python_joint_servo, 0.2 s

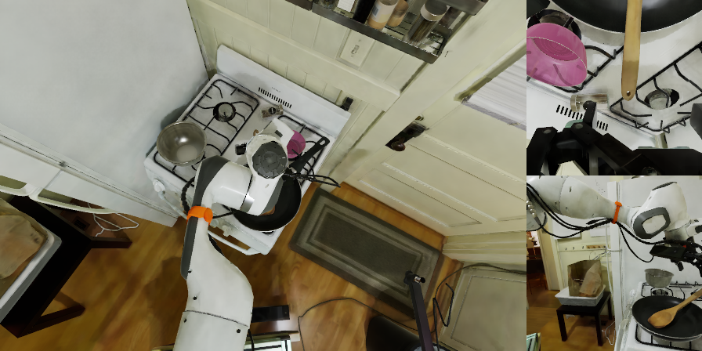R joints -10 19 -8 -91 17 137 -28, 749 -191 220, 49 3 -87, -2 100 2, 87. Camera 412 -168 976, 29 -3 -96, -10 -100 0
arm.servo_j([-0.174, 0.336, -0.131, -1.589, 0.303, 2.386, -0.494])
arm.gripper.move(0.087)

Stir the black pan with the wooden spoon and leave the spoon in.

finish()
